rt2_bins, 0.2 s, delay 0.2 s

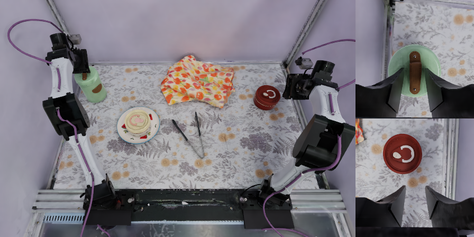R 410 -448 166, 68 1 -73, 0 -100 -1, 39. L 550 471 180, 68 6 -73, 9 -100 0, 39. Camera -176 19 937, 52 2 -86, 0 -100 -2

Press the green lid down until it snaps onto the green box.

0 128 128 128 128 128 128 138 128 128 128 128 128 128 138
